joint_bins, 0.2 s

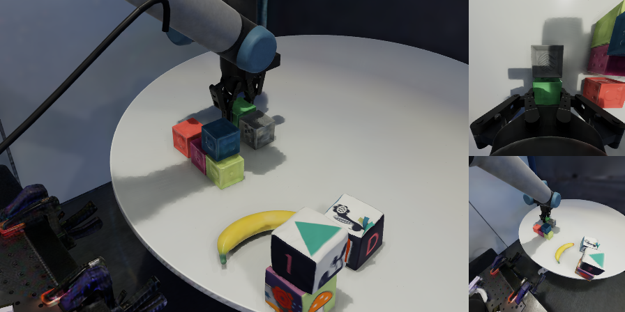R joints -179 -47 88 -131 -90 91, 684 150 41, 0 -1 -100, -100 -1 0, 46. Camera 40 -646 719, 49 62 -62, 78 -62 0

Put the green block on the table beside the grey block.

128 128 127 129 129 129 255
